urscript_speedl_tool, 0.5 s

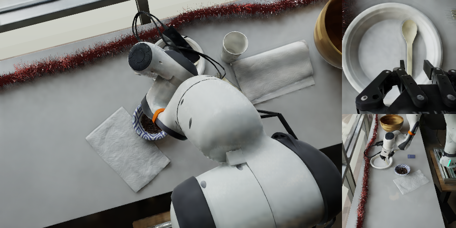R 21 879 317, 29 93 23, 64 -1 -77, 42. Camera 928, -1 98 18, 100 1 0

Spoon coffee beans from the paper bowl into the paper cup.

speedl(in_tool([-0.020, -0.001, 0.046, 0.00, 0.00, 0.00]), a=5)
rq_move(133)
